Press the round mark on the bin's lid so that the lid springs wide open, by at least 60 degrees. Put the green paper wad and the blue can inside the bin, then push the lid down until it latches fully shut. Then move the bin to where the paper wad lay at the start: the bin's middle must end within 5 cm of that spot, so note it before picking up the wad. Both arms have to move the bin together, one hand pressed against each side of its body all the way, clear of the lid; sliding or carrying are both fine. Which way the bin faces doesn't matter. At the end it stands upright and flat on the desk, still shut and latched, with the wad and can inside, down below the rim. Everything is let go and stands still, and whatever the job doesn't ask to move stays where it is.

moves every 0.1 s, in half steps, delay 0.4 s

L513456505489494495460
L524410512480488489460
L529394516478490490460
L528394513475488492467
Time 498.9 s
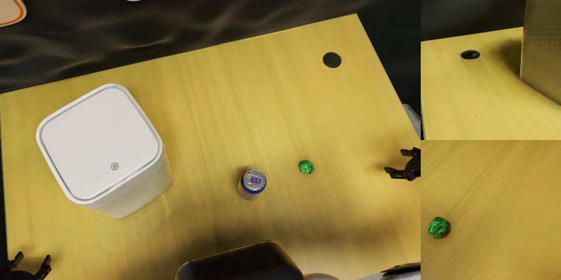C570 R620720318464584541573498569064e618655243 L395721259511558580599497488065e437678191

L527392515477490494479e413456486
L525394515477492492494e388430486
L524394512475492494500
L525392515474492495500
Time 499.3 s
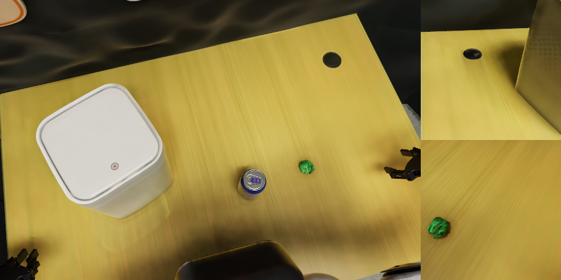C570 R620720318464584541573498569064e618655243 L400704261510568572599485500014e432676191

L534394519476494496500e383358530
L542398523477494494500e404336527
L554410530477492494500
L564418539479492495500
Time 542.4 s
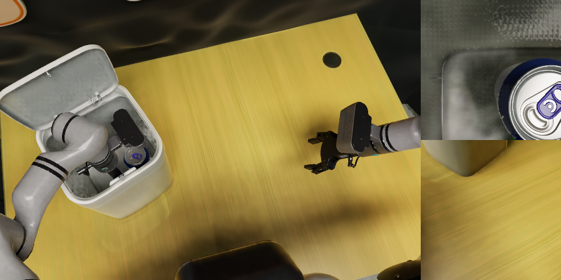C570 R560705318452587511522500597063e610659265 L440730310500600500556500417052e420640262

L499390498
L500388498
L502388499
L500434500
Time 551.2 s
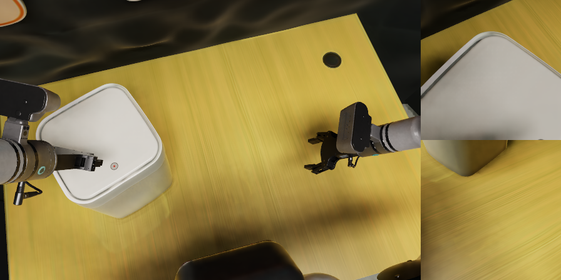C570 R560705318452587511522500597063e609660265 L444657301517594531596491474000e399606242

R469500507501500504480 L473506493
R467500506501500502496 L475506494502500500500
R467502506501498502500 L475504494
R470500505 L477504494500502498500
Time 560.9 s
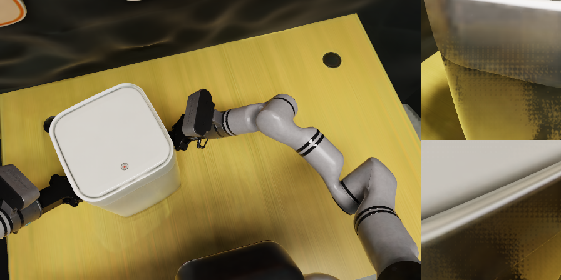C570 R472710332427568511514499599000e570665287 L425710303547569555575501434000e406662210

R505492489499500504500 L538492504501506494500
R512492486 L544492505501506494500
R517492490499502504500 L550490505501506494500
R518492488 L550490505503508497500
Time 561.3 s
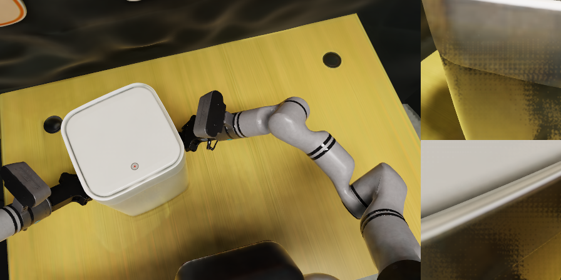C570 R478710331428568513516499599000e574666285 L430710304549569554574501432000e407663210

R517492490497502503500 L550490507503508497500
R517492490497502503500 L550490507501506494500
R518490488499502506500 L550490507501506494500
R505490489 L538490504501506494500
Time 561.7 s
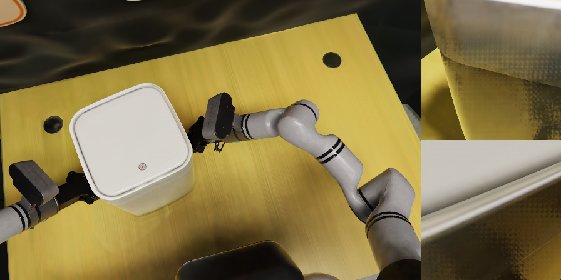C570 R483710331428568514518498598000e578667283 L434710304550569553572501431000e407664211

R504492491499500504500 L538490504503506495500
R511490488499502504500 L544490505503506495500
R517492490 L550490505501508494500
R515492489497502503500 L550490505501508496500
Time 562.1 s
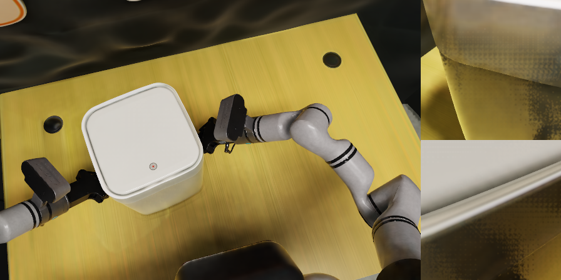C570 R489710330428568516520499598000e583668280 L440710305551569552571501430000e409665212

R515492489 L548490504501508496500
R515490489499502506500 L550490505501508494500
R517490490 L550490505501506494500e515514512
R504492491 L538490504501506494500
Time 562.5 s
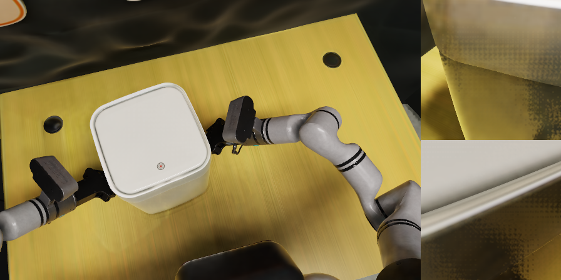C570 R493710330429568517522499597000e586668278 L444710306552569551570501428000e409666213

R504490491499500504500 L539490502501506494500
R511490488 L545488503501506494500
R517490490499502504500 L548490504503506495500
R515490489 L548490504503506495500
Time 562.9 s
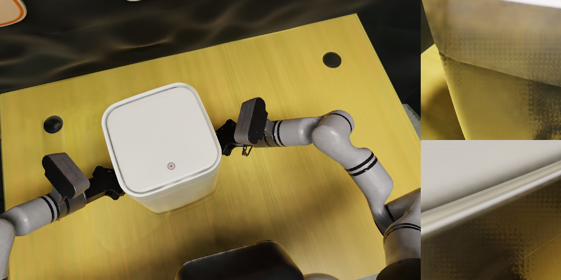C570 R499710330429568519524499597000e590668275 L449710307553569550568501426000e411667215

R515492491499502504500 L548490504501506494500
R517492492499502506500 L548490504501508496500
R515492489499502506500 L548488504501508496500
R517492490 L551488503501506494500
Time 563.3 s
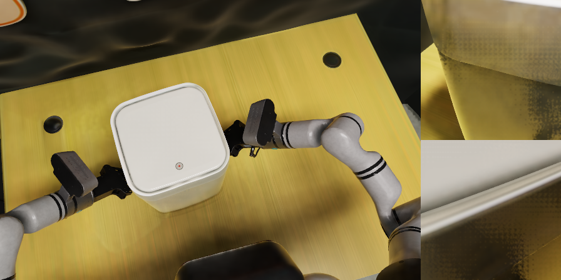C570 R504710329429568520526498597000e593668273 L454710307554568549566501425000e412668217

R517490490499502504500 L551490503503506495500
R517492492 L551490503503508495500
R515492491497502503500 L549488502501508494500
R515492489 L549488502501506494500
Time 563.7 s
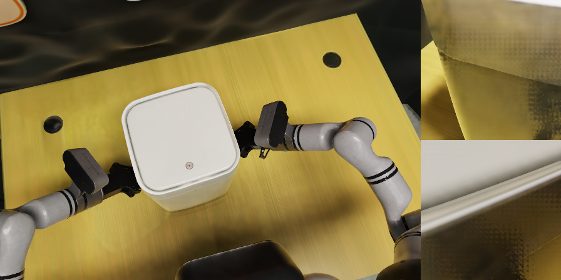C570 R509710329430568522528499596000e596668269 L458710308555569547565501424000e413669219

R515492489499502504500 L549488502501506496500
R515492491 L549488502501508496500
R517492492499502506500 L551488503501508494500
R517492492 L551488503501506494500
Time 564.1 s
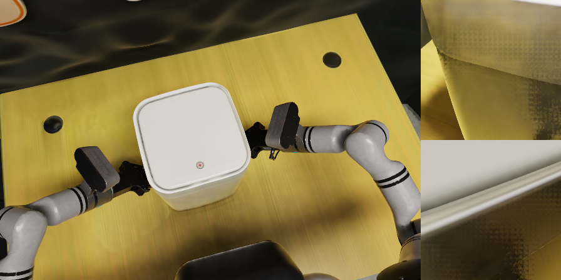C570 R516710329431568523531499595000e600668266 L465710309556568546563501422000e415670221

R515492489499502504500 L549490502501506494500
R517492490 L549488500501508494500
R517492492499502504500 L551488501501508494500
R517492492499502506500 L549488502501506494500
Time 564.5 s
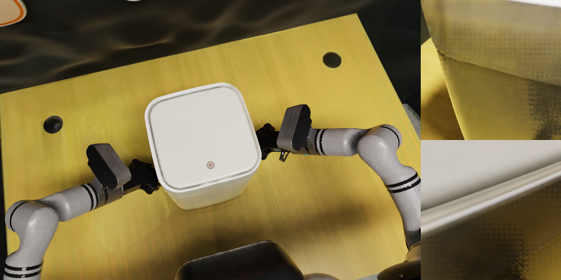C570 R522710328431568525533499594000e603667263 L470710310557569545561501421000e417671224

R515492491499502506500 L549488502501506494500
R515492491 L549488502501506494500
R515492491499502504500 L549488502501506494500
R517492492 L549488500501506494500
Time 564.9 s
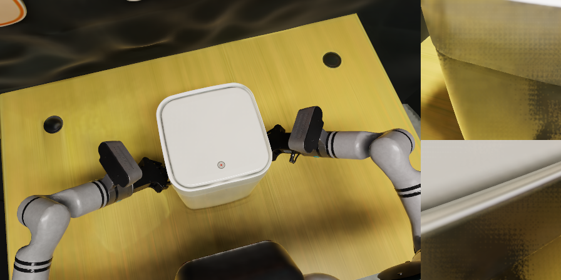C570 R528710328432568527535498594000e605666259 L476710311558569543559501419000e418671226

R515492491499502504500 L549490500501506496500
R516492494 L549488500501508496500
R517492492 L549488500501508494500
R514492493499502504500 L549488500500506494500
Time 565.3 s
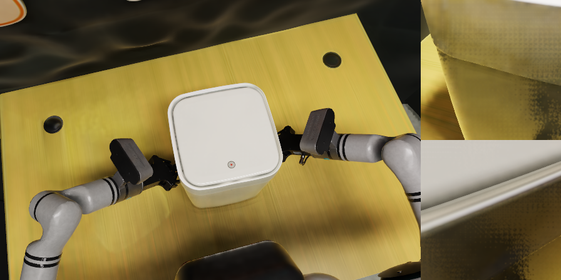C570 R534710327432568528537499593000e608665256 L481710311559568542557501418000e421672229

R514492493 L547488502500506494500
R515492491499502506500 L549488500501506494500
R517494492499504506500 L550488498501506494500
R516494494 L550488498501508494500
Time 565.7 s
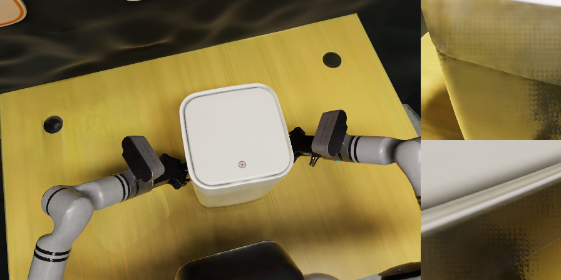C570 R540710327433568529539499592000e610664253 L487710312560569541555501416000e423672232

R516494494 L549488500501508494500
R517492492499502504500 L551488501501506496500
R515492491 L549488500501506496500
R514492493499502504500 L548488498501506494500e499490518
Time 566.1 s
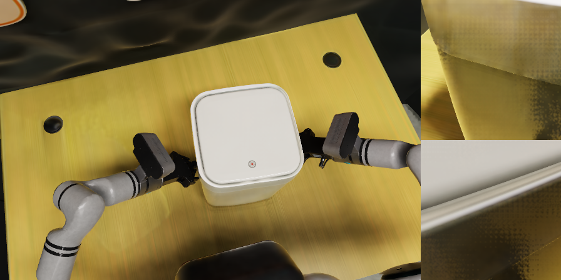C570 R545710326433568531542499591000e611663250 L492710313561569540553501416000e425672234

R514492493 L548488498500506494500e497490518
R514494493499502504500 L548488498500508494500
R514494493 L550488498501506494500
R516494494501502504500 L550488496501506494500
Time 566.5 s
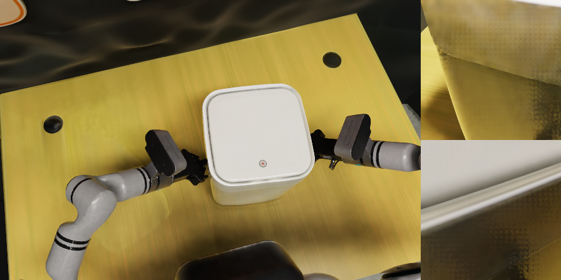C570 R552710326434568533544499590000e613662247 L498710314562569538551502414000e428672238

R517494492 L550488496500508494500e505490522
R514494493499502506500 L549488496500506494500e502486523
R514492493 L547486495499506496500
R514492493499502504500 L548486498501506496500
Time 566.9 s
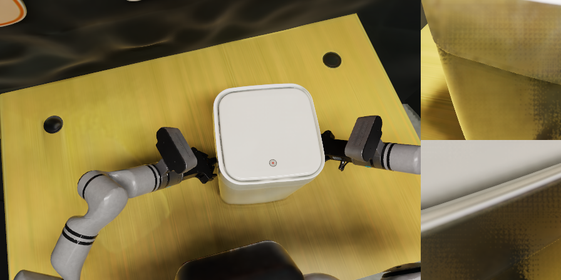C570 R557710325435568534546498589000e614661245 L504710315563569537549502413000e428671241

R516492494 L550486498501508494500
R516492494 L550488498501506494500
R516494496499502504500 L550488496500506494500e507486522
R516494496 L549488496500506494500e504482526
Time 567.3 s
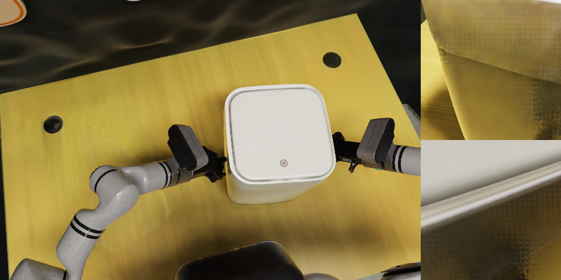C570 R563710325436568536548499588000e615660243 L510711316564569535547501412000e429669245

R512492495500502506500 L545486495500506494500
R512492493 L547486495500506494500
R514494493499502504500 L548486498501506494500
R516494496 L550486496501506496500
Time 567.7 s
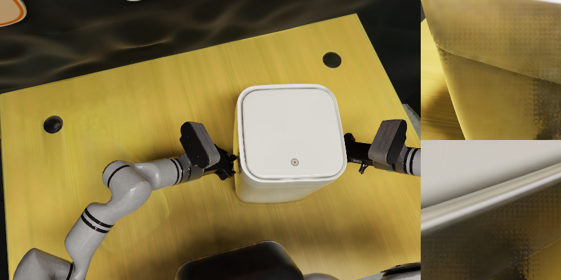C570 R570710325437568537550499587000e616659242 L516711317565569533545501411000e432668249

R517494496501502504500 L550488496499506496500e512482526
R517492496 L550488496500508494500e510480525
R514492493499502504500 L549486496500506494500
R512492495 L547486495500504494500
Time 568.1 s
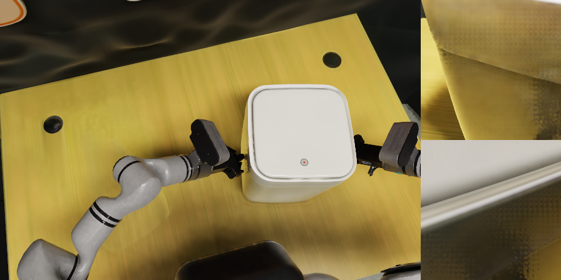C570 R575710324438568539552499585000e616658240 L521711317565569532543501410000e434666252

R514494495 L547486495501506494500
R514494495501502504500 L549486496501506494500e515482522
R515492498 L549488496499506496500e514478524
R515492498501502504500 L549486494499506496500
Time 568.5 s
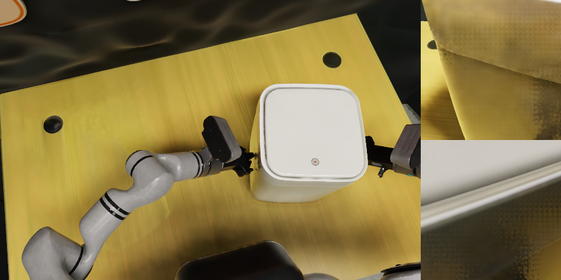C570 R581710323439568540554499584000e617657240 L527711318566569530541501409000e436663256

R515492498 L549486494500506494500
R517494496499502504500 L551486495500506494500
R513494497 L547486494500506494500e518480519
R513492497501500504500 L547486494500506494500e515476520
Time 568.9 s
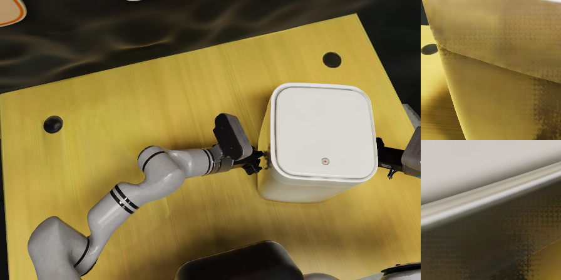C570 R587710323440568542556499583000e618655239 L532711319567569529538501408000e439660260

R513492497501500504500 L547486495499506496500
R508492500 L540486496501504496500
R510492502 L518488492500504494500
R512492503 L498488491500502494500
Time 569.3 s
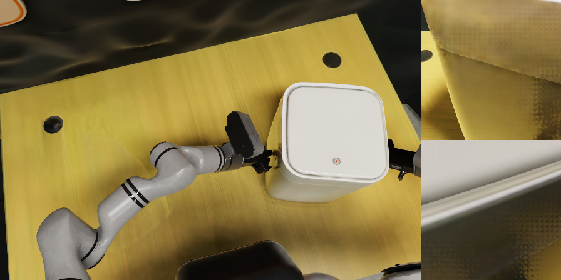C570 R592710322441568543558499581000e619654239 L538711320568568527536501407000e443658263

R517492504 L483490496e471490501
R517496504 L482498499e474486504
R524468504 L470472503
R536440505 L463442499
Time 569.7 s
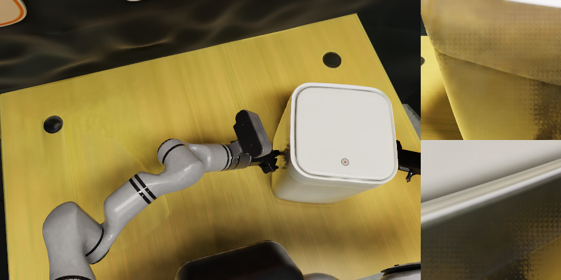C570 R597710322440567543558500581000e620653241 L542710319569568525533501406000e445655265

R540418506 L456420503
R536406505 L458410504
R520442503 L476444504
R505482503 L491484504
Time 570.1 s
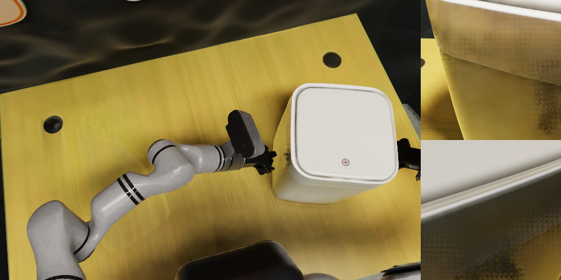C570 R601706322439567543558501581000e621649244 L538705318570567524533500405000e439652265

hold
hold
hold
hold
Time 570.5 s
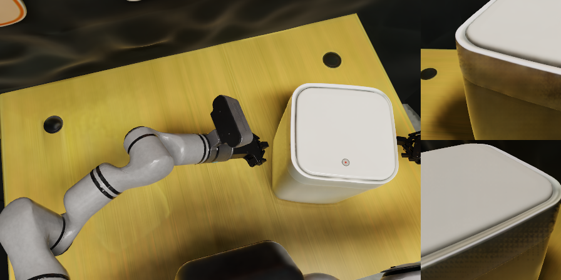C570 R607692323439567543558500581000e625641246 L532692318570566525533500406000e432646267

hold
hold
hold
hold
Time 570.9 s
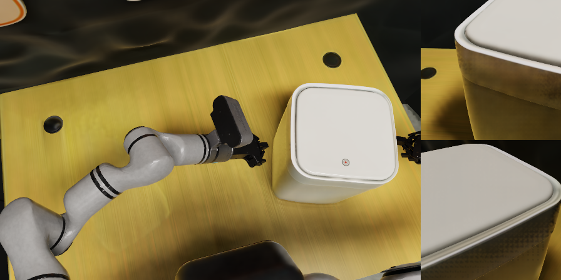C570 R607692323439567543558500581000e625641246 L532692318570567525533500406000e432646267

hold
hold
hold
hold
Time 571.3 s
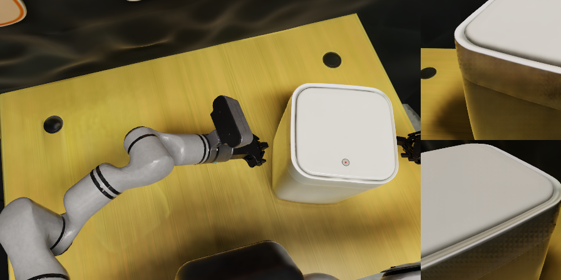C570 R607692323439567543558500581000e625641246 L532692318570567525533500406000e432646267

hold
hold
hold
hold
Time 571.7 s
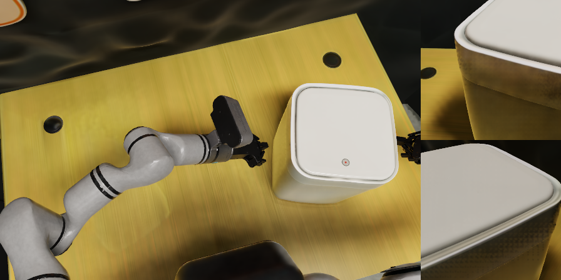C570 R607692323439567543558500581000e625641246 L532692318570567525533500406000e432646267

done
